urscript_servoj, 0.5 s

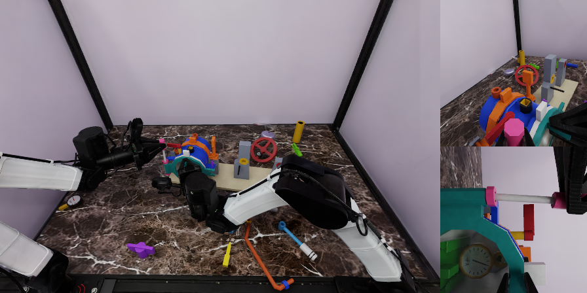R joints 74 135 82 54 49 -91, 321 107 147, 94 35 1, 0 -1 100, 13. L joints -16 85 33 46 43 9, 345 181 204, 51 -86 -7, -86 -50 -8, 14. Camera -173 -25 634, 76 3 -65, 2 -100 -2
servoj([1.2971, 2.3557, 1.4320, 0.9418, 0.8590, -1.5909]) # right
rq_move(221) # right
servoj([-0.2744, 1.4756, 0.5811, 0.8016, 0.7574, 0.1564]) # left
rq_move(217) # left

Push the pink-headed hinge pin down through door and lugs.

servoj([1.2973, 2.3557, 1.4320, 0.9419, 0.8612, -1.5909]) # right
rq_move(255) # right
servoj([-0.2519, 1.5156, 0.5681, 0.8872, 0.7769, 0.0473]) # left
rq_move(255) # left
